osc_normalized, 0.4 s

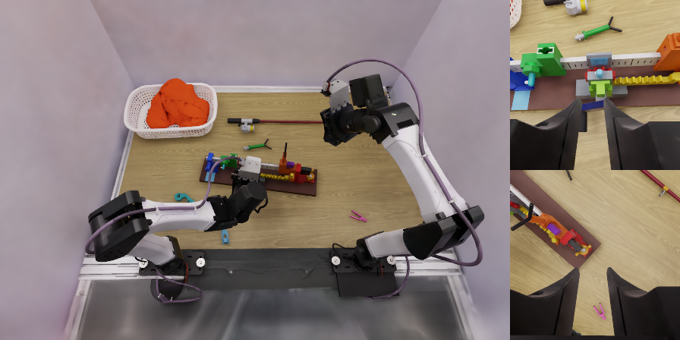R 310 -183 273, 56 34 -76, 56 -83 4, 31. L 249 62 122, 94 -15 -32, -17 -98 -6, 26. Camera -183 49 938, 49 -1 -87, -1 -100 1

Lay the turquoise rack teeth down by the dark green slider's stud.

[0.080, 0.284, -0.011, 0.001, -0.045, 0.057, 0.26, 0.137, 0.201, 0.097, 0.167, 0.145, 0.021, 0.37]
